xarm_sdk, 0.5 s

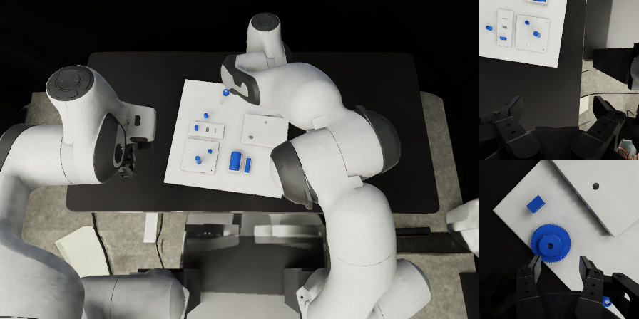R 648 -55 68, 0 0 -100, -63 77 0, 47. L 329 255 327, 0 -1 -100, -100 -2 0, 85. Camera 62 6 1108, 31 0 -95, 0 -100 0
right.set_servo_cartesian([647.7, -54.5, 68.0, 179.9, 0.1, -140.7])
right.set_gripper_position(471)
left.set_servo_cartesian([329.1, 254.6, 327.5, -179.8, -0.3, -89.1])
left.set_gripper_position(849)

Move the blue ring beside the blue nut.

right.set_servo_cartesian([645.3, -72.5, 60.2, 180.0, 0.1, -142.5])
right.set_gripper_position(474)
